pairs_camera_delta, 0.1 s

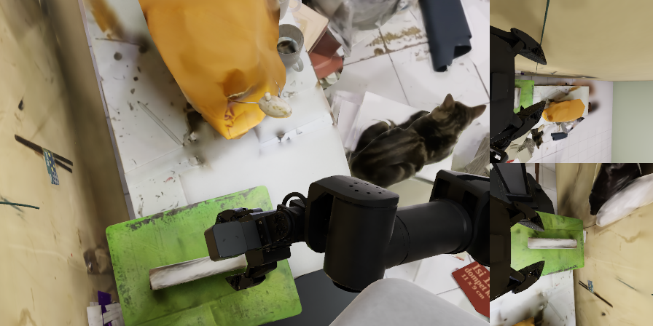R -41 166 878, -52 34 79, -25 -94 24, 77. L -293 -61 398, -17 -33 93, 95 -29 7, 92. Camera 1029, 0 -25 -97

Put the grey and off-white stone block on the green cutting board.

done
